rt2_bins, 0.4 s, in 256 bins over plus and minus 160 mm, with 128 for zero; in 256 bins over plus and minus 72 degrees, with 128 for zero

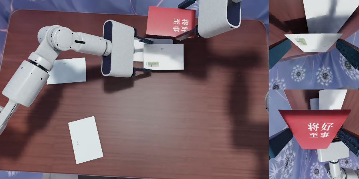R 578 -152 187, 11 47 -88, -99 10 -7, 90. L 522 -61 51, 12 -72 -69, 98 -4 22, 90. Camera 232 -14 785, 23 0 -97, 0 -100 0

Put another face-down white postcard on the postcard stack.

0 128 128 128 128 128 128 23 152 147 121 129 126 124 24
